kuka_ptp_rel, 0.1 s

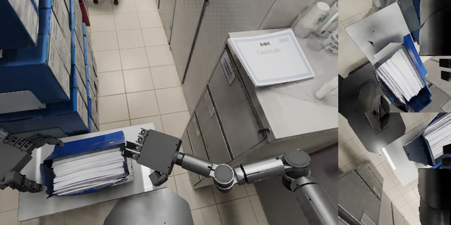R joints 154 -78 -16 95 -19 -36 -102, 351 -45 365, -4 -26 -96, -98 -18 9, 138, tips -102 -8 162, -193 -155 132, -173 -180 132, -51 -80 42, -35 -101 41. L joints -135 -23 -3 101 104 -24 -1, 407 369 362, -25 -22 -94, 96 7 -27, 139, tips -106 19 158, -183 167 130, -161 190 132, -47 84 40, -29 104 40. Camera 175 27 1191, 42 -19 -89, -22 -97 11

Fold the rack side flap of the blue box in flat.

R: GRIP(137.3)
L: PTP_REL {A1 -0.99, A2 0.65, A3 2.15, A4 -2.09, A5 3.04, A6 -1.55, A7 -4.58}
L: GRIP(138.1)
